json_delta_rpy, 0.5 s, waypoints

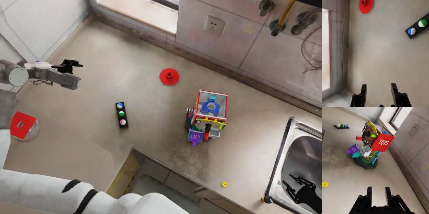R 380 -338 215, 40 87 -28, 86 -25 45, 26. L 369 554 275, 61 -16 -77, -79 -13 -60, 48. Camera 99 26 1024, 36 19 -91, 47 -88 0

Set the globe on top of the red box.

{"right": {"position": {"x": 0.1, "y": 0.0, "z": 0.1}, "grip": 0.35}, "left": {"position": {"x": -138.8, "y": 145.3, "z": -62.4}, "rotation": {"roll": 4.6, "pitch": 18.5, "yaw": 7.6}, "grip": 0.70}}
